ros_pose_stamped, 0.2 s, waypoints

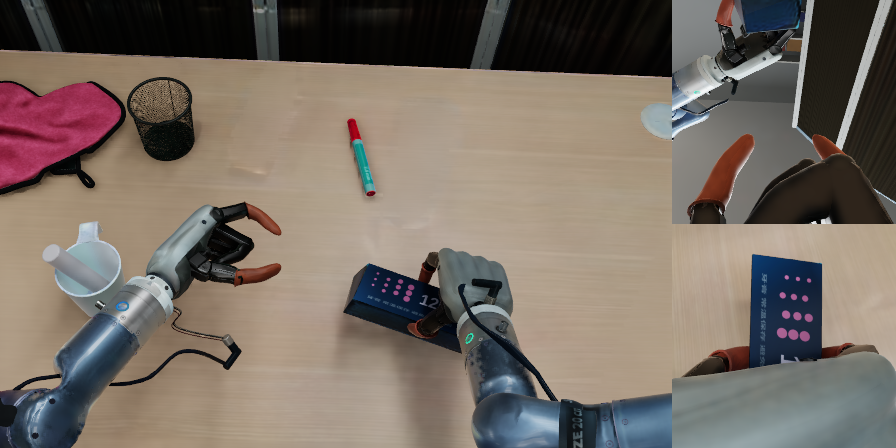R 382 -110 77, 7 60 -80, 98 -20 -6, 52, tips -7 92 124, -17 135 144, -21 86 87, -36 86 75, -51 88 65. L 405 70 161, 11 -98 17, 99 10 -7, 44, tips 27 87 120, 47 125 138, 40 78 83, 51 81 67, 66 79 55. Camera -1 -2 861, 54 0 -84, 4 -100 2
right_pose: {position: {x: 0.3817, y: -0.1098, z: 0.0767}, orientation: {x: -0.740, y: -0.594, z: -0.226, w: 0.222}}
right_gripper: {position: 0.0523}
right_thumb: {thumb_x: -0.0074, thumb_y: 0.0921, thumb_z: 0.1243}
right_index: {index_x: -0.0170, index_y: 0.1348, index_z: 0.1442}
right_middle: {middle_x: -0.0215, middle_y: 0.0859, middle_z: 0.0874}
right_ring: {ring_x: -0.0359, ring_y: 0.0864, ring_z: 0.0749}
right_little: {little_x: -0.0510, little_y: 0.0877, little_z: 0.0649}
left_pose: {position: {x: 0.4050, y: 0.0702, z: 0.1613}, orientation: {x: 0.412, y: 0.497, z: -0.528, w: 0.551}}
left_gripper: {position: 0.0437}
left_thumb: {thumb_x: 0.0275, thumb_y: 0.0874, thumb_z: 0.1199}
left_index: {index_x: 0.0469, index_y: 0.1248, index_z: 0.1376}
left_middle: {middle_x: 0.0395, middle_y: 0.0782, middle_z: 0.0834}
left_ring: {ring_x: 0.0509, ring_y: 0.0806, ring_z: 0.0667}
left_little: {little_x: 0.0655, little_y: 0.0788, little_z: 0.0547}

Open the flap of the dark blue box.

right_pose: {position: {x: 0.3883, y: -0.0930, z: 0.0910}, orientation: {x: -0.698, y: -0.599, z: -0.266, w: 0.287}}
right_gripper: {position: 0.0486}
left_pose: {position: {x: 0.4048, y: 0.0691, z: 0.1623}, orientation: {x: 0.408, y: 0.497, z: -0.532, w: 0.551}}
left_gripper: {position: 0.0335}
left_thumb: {thumb_x: 0.0268, thumb_y: 0.0887, thumb_z: 0.1184}
left_index: {index_x: 0.0467, index_y: 0.1225, index_z: 0.1373}
